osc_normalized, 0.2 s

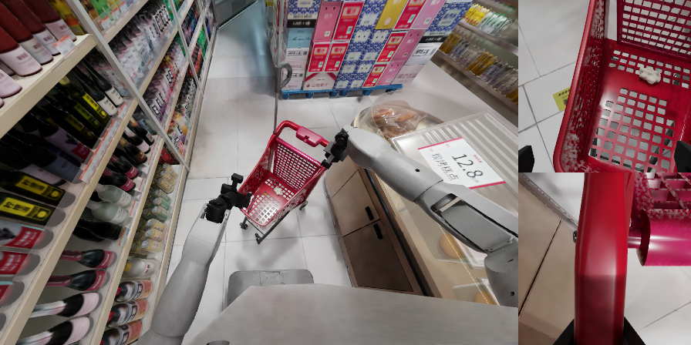R 665 -328 707, 14 -10 -99, 68 73 2, 24. L 494 139 720, 67 -32 -67, -43 -90 1, 89. Base. Camera 157 60 1414, 53 -1 -85, -3 -100 -1

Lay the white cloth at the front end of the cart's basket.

[0.111, 0.167, 0.001, -0.048, -0.047, 0.138, 0.69, 0.004, 0.004, -0.016, 0.005, -0.009, 0.011, -0.98, 0.001, 0.000, -0.003]
